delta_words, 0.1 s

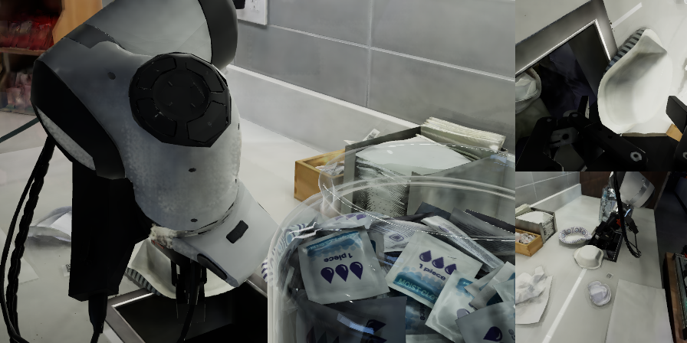R -77 371 668, -8 74 66, -9 -67 74, 87. Camera 406, 0 36 93, 100 0 0

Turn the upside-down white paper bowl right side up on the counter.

R down 10 away 9 tipaway 5 tipleft 1 open 1
